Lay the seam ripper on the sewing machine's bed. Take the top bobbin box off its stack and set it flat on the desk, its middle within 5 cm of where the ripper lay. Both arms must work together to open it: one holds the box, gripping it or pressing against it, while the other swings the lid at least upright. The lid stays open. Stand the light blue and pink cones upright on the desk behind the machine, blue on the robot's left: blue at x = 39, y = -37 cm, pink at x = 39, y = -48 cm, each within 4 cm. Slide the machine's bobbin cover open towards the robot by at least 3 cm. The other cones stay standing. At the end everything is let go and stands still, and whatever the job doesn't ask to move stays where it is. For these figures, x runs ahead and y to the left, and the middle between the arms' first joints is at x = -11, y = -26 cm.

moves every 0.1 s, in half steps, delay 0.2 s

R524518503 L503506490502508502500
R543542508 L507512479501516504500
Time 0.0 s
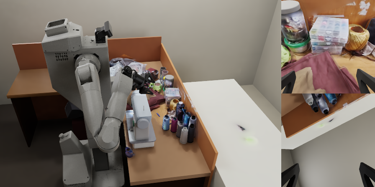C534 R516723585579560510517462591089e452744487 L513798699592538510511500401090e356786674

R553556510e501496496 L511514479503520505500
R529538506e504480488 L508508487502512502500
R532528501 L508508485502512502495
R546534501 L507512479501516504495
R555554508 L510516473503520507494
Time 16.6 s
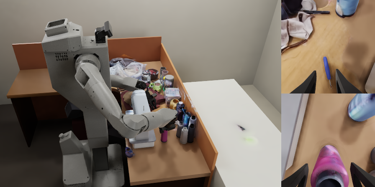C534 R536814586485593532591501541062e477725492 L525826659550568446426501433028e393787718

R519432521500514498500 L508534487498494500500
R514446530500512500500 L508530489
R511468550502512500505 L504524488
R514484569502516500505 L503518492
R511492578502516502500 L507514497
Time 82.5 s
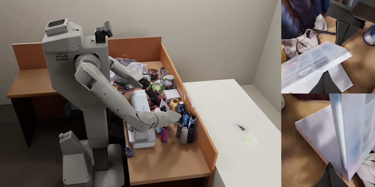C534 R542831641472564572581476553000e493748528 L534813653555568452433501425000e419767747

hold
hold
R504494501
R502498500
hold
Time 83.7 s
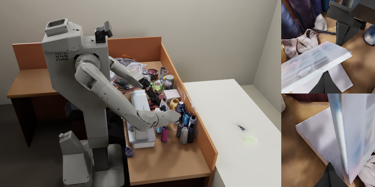C534 R540831641470564571581479554000e493747528 L534813653555568452433501425000e419767747

R506508503498502500500e489518506
R498518502
R490526501
R492524501
R498512502
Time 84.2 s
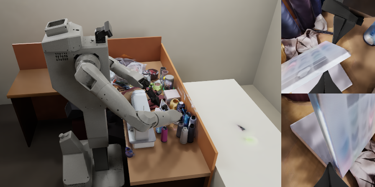C534 R543831641471564571583479552000e493748528 L534813653555568452433501425000e419767747

R498506502
hold
hold
hold
R500494502501492494500
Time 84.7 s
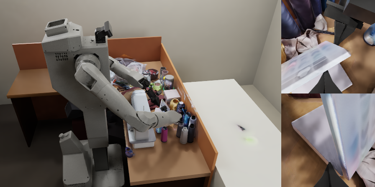C534 R542833641471564571583480553000e493749529 L534813653555568452433501425000e419767747

R500488500502486488500
R500482500502482486500
R504478499504482486500
R505484505504486488500
R507494509501490492500
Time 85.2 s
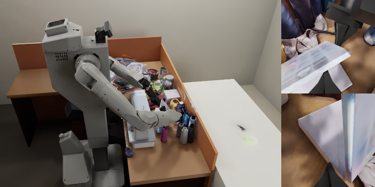C534 R541832641468566568575474560000e493748529 L534813653555568452433501425000e419767747

R502500512501492494500
R499500518501492494500e500510516
R499500510
R499500504
hold
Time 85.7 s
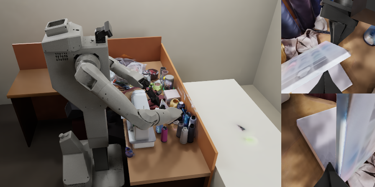C534 R542830643468568566567467566000e495747531 L534813653555568452433501425000e419767747

hold
R500506500
R500510502500498500500
R499512504
R499512506500496500500
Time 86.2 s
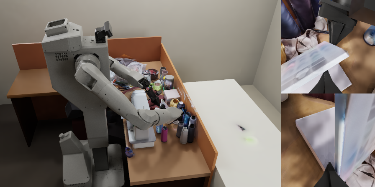C534 R543831643468567566567467566000e495748532 L534813653555568452433501425000e419767747

R497512506
R499512504500496500500
R495510495500502502500
R492510487500508502500
R490512484498506502500
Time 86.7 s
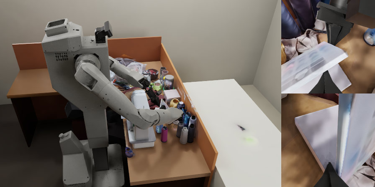C534 R543832645466566567565466568000e495749534 L534813653555568452433501425000e419767747

R488512482498504502500
R491508478497506504500
R493510477497508504500
R494510473498508502500
R494508475498508502500
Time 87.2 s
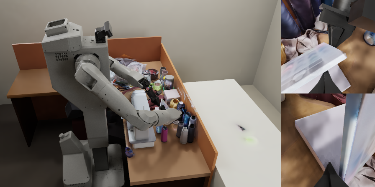C534 R541832645468565569569466564000e494750532 L534813653555568452433501425000e419767747

R495508475498508502500
R498504486
R501500494
hold
hold
